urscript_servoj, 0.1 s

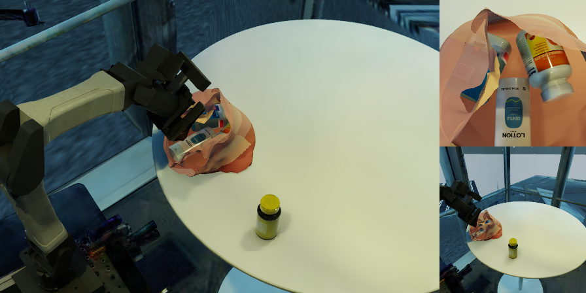R joints 9 87 73 -38 1 14, 367 64 128, 61 7 -79, -6 -99 -14, 61. Camera -128 -673 1093, 42 50 -76, 77 -64 1
servoj([0.1558, 1.5155, 1.2717, -0.6701, 0.0248, 0.2512])
rq_move(44)

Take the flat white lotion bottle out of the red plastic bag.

servoj([0.1536, 1.5424, 1.2428, -0.6717, 0.0117, 0.2578])
